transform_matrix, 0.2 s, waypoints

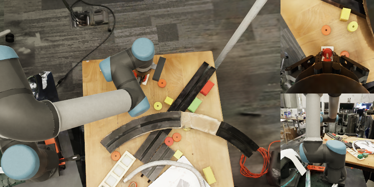R 491 264 43, 0 1 -100, -53 -85 -1, 34. Camera 394 -101 1181, 6 25 -97, 98 -22 0
matrix: 0.851 -0.525 0.001 0.491 -0.525 -0.851 0.006 0.264 -0.002 -0.006 -1.000 0.043; gripper: 0.034

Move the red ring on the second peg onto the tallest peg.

matrix: 0.847 -0.532 0.001 0.490 -0.532 -0.847 0.006 0.263 -0.003 -0.005 -1.000 0.041; gripper: 0.005
